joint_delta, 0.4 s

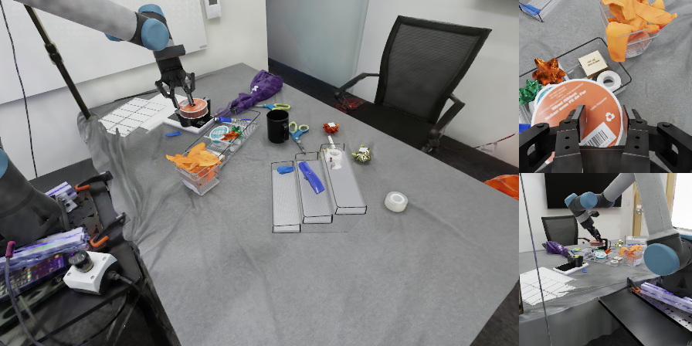R joints -167 -68 102 -110 -122 111, 521 123 180, -7 -55 -83, -100 9 3, 37. Camera 264 -727 611, 40 62 -67, 81 -58 -6

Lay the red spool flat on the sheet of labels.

R652509552278525192464
